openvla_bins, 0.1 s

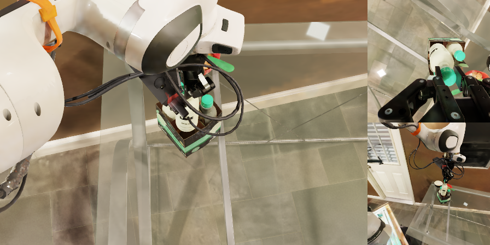R 2 -66 901, -1 44 90, -61 -72 34, 25. Camera 1076, 0 -42 -91

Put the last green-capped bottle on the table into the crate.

128 130 133 128 128 128 0
